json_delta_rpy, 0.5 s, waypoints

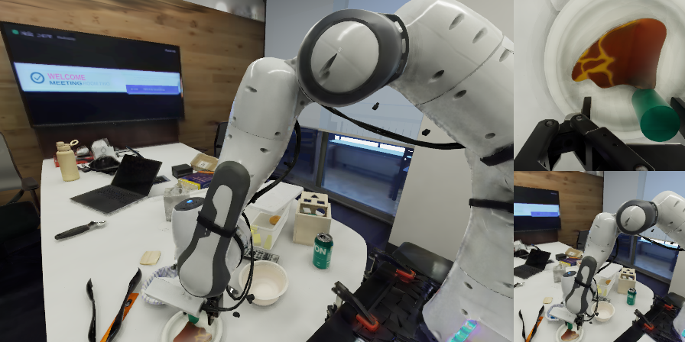R 473 323 28, 0 0 -100, 88 47 0, 75. Camera 43 505 609, 71 -62 -34, -65 -76 3

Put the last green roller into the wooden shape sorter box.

{"arm": {"position": {"x": 9.6, "y": 12.5, "z": 21.2}, "rotation": {"roll": -0.1, "pitch": 0.0, "yaw": -0.1}}}
